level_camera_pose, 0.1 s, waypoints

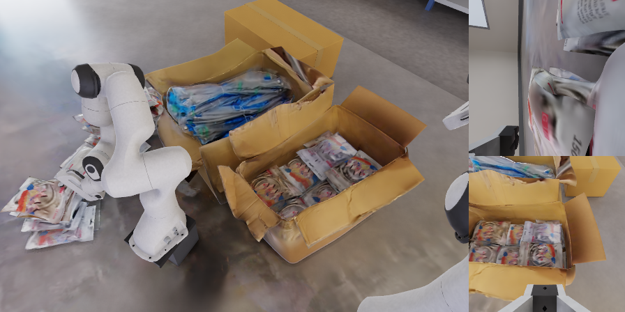R 658 643 665, -28 88 38, 81 0 58, 0. L -719 1101 699, -95 31 -1, 31 95 1, 48. Camera 1257, 0 78 62, 100 0 0
R665661416472588538581500558000 L320775425405531499531595501048

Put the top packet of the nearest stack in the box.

R665661416472588539581500559000 L319772425405531499531595500037
